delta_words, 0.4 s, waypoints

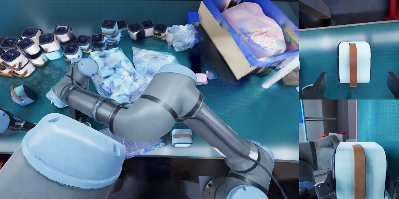R -335 698 202, -2 47 -88, 1 88 47, 71. L -528 629 172, 0 100 0, -99 0 10, 88. Camera 766, -1 89 45, 100 1 0

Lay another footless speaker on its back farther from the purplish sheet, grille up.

R left 1 down 2 near 1 tipaway 0 close 22 L near 1 tipaway 0
